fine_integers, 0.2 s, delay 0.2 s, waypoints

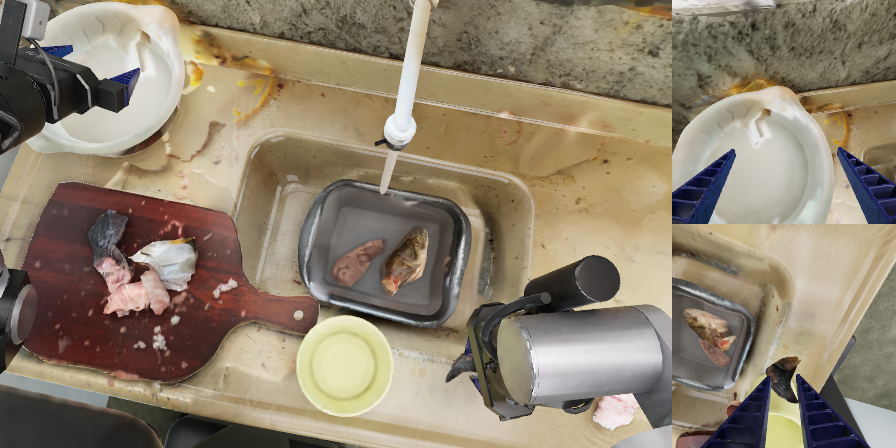R 238 -353 258, 0 0 -100, -93 -37 0, 27. L 535 213 307, 80 -15 -59, -16 -99 3, 103. Camera 198 -178 962, 26 4 -97, 20 -98 1
23761,-35288,25840,25959,-17684,-27,2719,53484,21314,30730,27045,-1958,13729,10340

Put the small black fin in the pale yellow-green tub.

21591,-24504,24840,26334,-17080,39,1954,53483,21314,30729,27045,-1958,13729,10340
